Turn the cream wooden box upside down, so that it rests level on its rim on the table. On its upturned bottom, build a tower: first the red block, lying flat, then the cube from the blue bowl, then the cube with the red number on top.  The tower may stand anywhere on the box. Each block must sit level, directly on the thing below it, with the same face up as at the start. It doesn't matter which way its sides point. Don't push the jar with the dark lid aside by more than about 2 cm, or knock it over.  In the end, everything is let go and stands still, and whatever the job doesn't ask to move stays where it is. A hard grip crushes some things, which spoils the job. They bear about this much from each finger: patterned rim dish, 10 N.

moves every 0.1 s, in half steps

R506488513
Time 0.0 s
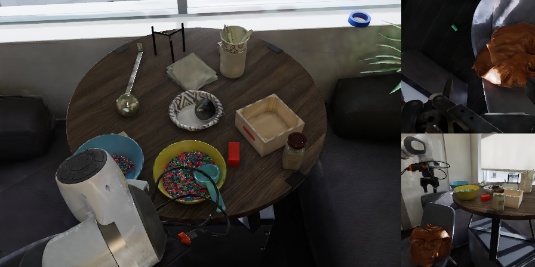C550 R471681309512599492421505439089e521582214

R513478523
R530450552
R547426575500500500500
R565404598500498500492
R573392612502498499492
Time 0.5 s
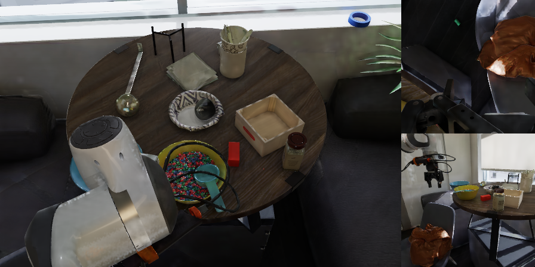C550 R476671319509599494420504440084e521582216

R576390619502498499490
R575394620502498499500
R580414626503498501493
R584434631505498502500
R592464638509500505491
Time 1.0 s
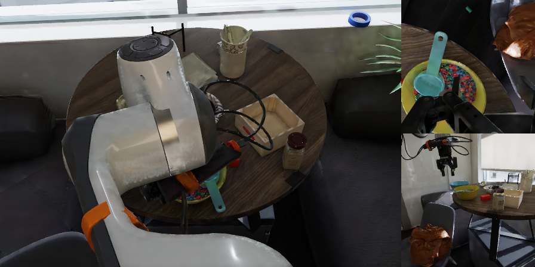C550 R488653339506600499419505441073e519582224

R597486640510500508495
R602500640516500515490
R602504642523500520494
R611504636530502526488
R617502627536502530492
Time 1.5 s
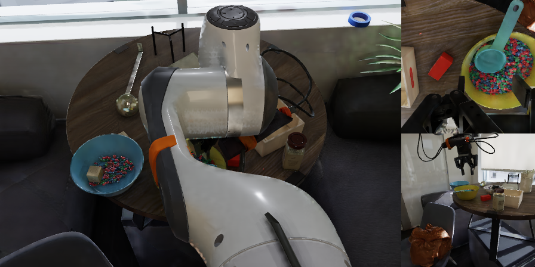C550 R511652366496599513417504444058e518584237

R625508614543504535487
R631514603551504538493
R628534587553504539488
R623556571555506539494
R591572555546506529493
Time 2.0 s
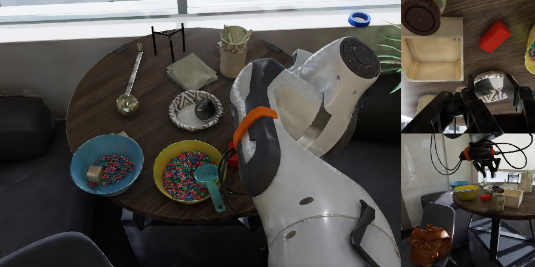C550 R535655385473586543415499448042e522585242

R563580546539504522500
R527568534525502511500
R504550527515500504500
R494526516509500500500
R493508508506500499500
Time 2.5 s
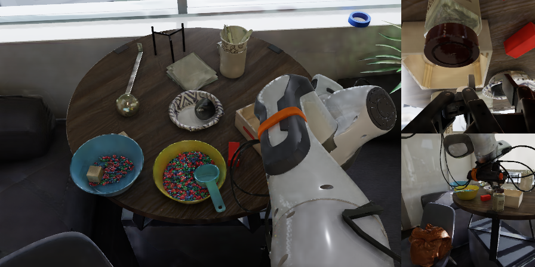C550 R540666391468578553414499449040e522587247

R495500502
R498496501
hold
hold
hold
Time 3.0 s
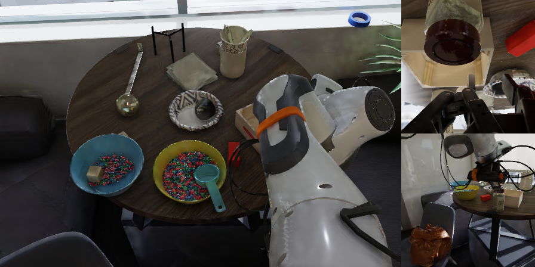C550 R540666392468577555414500450040e522587248

R497500497
R498502495
R498502495
R499500494
R499498494
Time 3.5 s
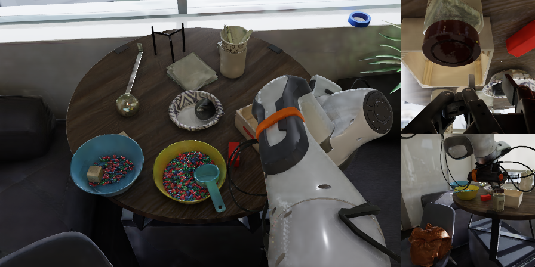C550 R540666392468577555414500449040e522587248

R500496496
R498496496
hold
hold
hold
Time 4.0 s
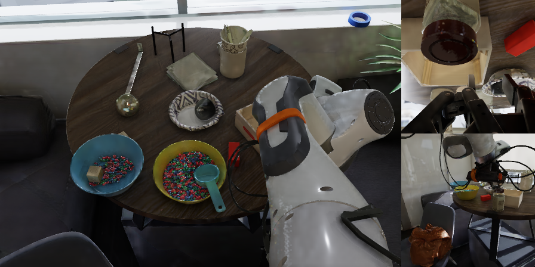C550 R540666391468577555414500449040e522587247

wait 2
R496512502497498499500
R491522504495496498500
R485540511495496498500
R482558519494496496500
R484564527494496496500
R489564534
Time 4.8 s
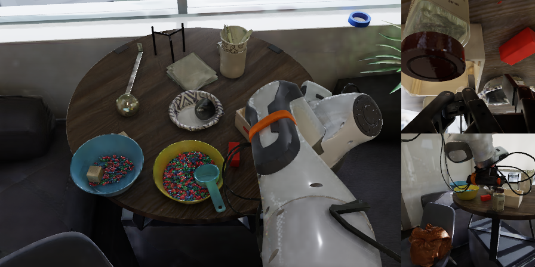C550 R536672391467578552415499447040e521588249

R495550533
R500534533
R503518530
R504506527
R505502524502500499460
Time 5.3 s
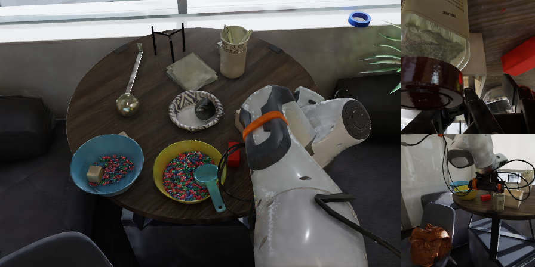C550 R535677393467579551415499447040e521590253

R506502522502500499460
R506504522502500499462
R505506520499500498472
R504508518499500498481
R504508514499500498490
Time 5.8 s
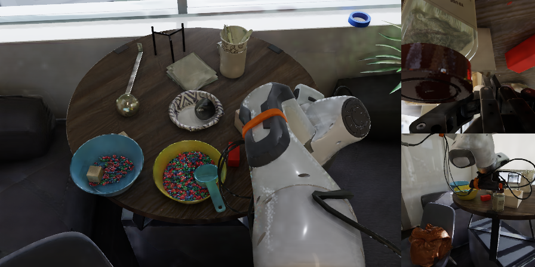C550 R535677395467579553415500447006e520590254

R503508507498500501495
R503508503498500501495
R502508499498500501495
R502508495
R502508495
R502508495
R502508495
R499492498
R496478502
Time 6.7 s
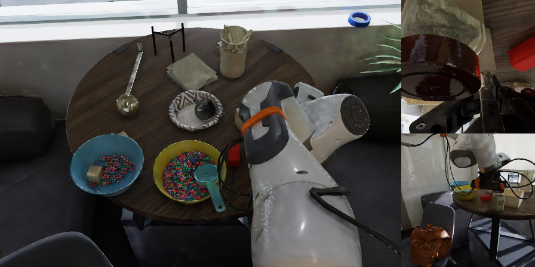C550 R535677396467578553415500447006e520591255

R497450512498510505495
R496422524497520512495
R504398538499544527495
R514384544500562539495
R531384548504578551495
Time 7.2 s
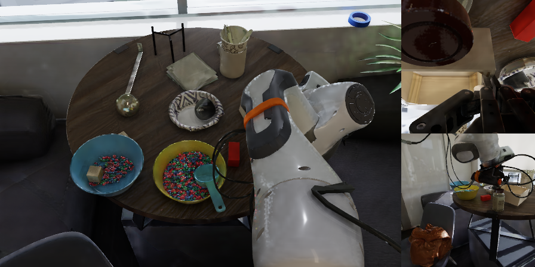C550 R537668401468575558407486467006e520591255

R542386549509588562495
R555392543515588570495
R563398537517588576495
R574406528521582580495
R584410521523578584495
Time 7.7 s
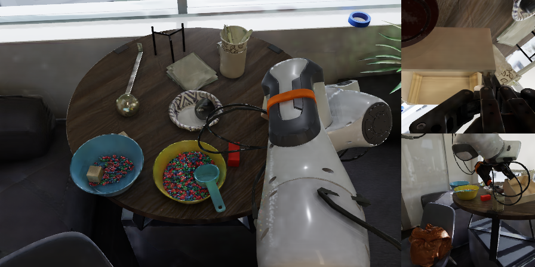C550 R547656409475559576414450511006e521591255

R592422513527570589495
R597430506531566591495
R598444497535556596495
R597456491538548597495
R591464483540536598495
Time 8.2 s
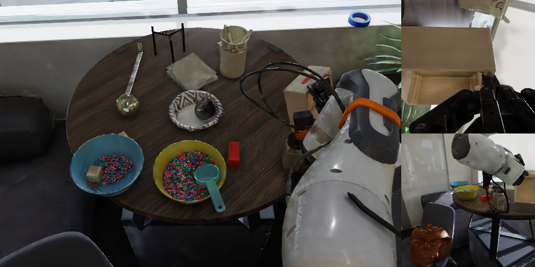C550 R569649410485527595474406523006e525592256

R587470473546528600495
R582472467547516602495
R576476463550506605495
R567486465550492605495
R562498467551482606495
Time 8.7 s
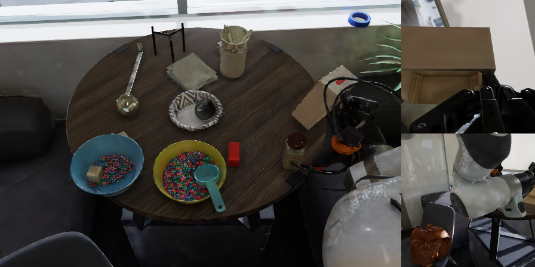C550 R587650405489489599537407494005e533596261

R551518477550470605495
R543534487549460603495
R531552501548450601495
R525564515547442597495
R516570530547432593495
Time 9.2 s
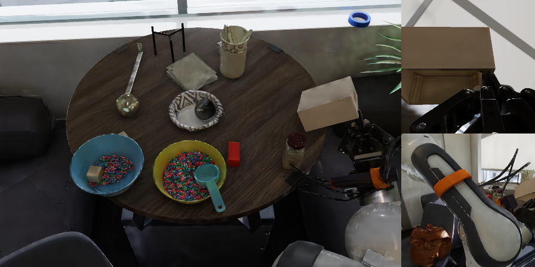C550 R597661401486457589582445486005e546610273

R508576542548426590495
R500576548549424583495e602730559
R495574551547424575495e585750542
R495560542539438557495
R496548530533450538495
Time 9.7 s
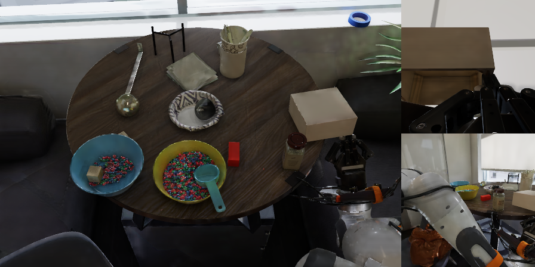C550 R598683407487427568599496514005e562650285

R493524519523464520495
R489500514515474509495
R486480513510480502495
R483468512507482501495e508516494
R483466512504484500495e508502494
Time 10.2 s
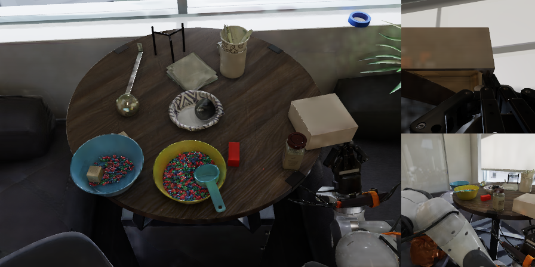C550 R599689407487422561598500521005e563667285

R481468511503486501495
R483472512500486500495
R480474514498488501495
R482476513498490501495
R487484510498494501495
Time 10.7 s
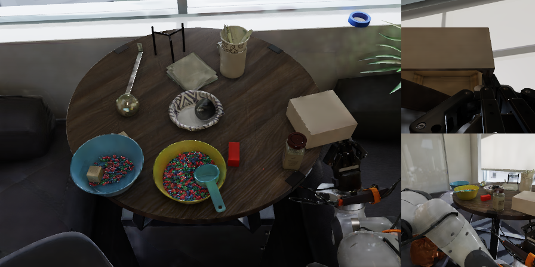C550 R597686408484420558597500526005e564667285

R494490507
R500494504
hold
hold
hold
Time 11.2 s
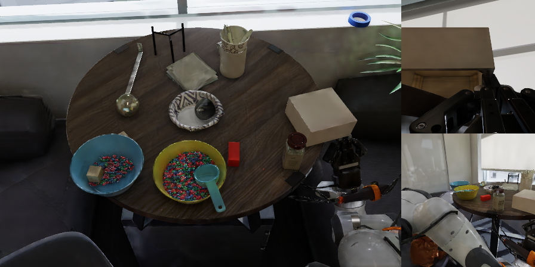C550 R597685409483421559596500527005e564667285

hold
R498504496
R498504496
R499502498
hold
